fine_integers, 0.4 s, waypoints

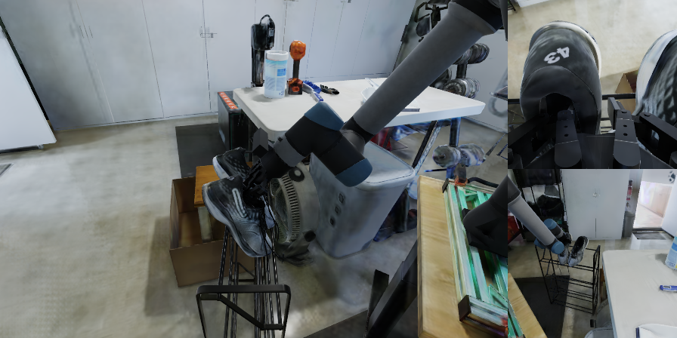R 610 243 -27, 57 30 -76, 47 -88 0, 35. Camera 343 667 382, 40 -73 -56, -87 -50 2
61002,24257,-2732,-27227,-6713,-9926,3508

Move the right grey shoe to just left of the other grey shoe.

58474,22937,712,-27225,-6723,-9928,3523
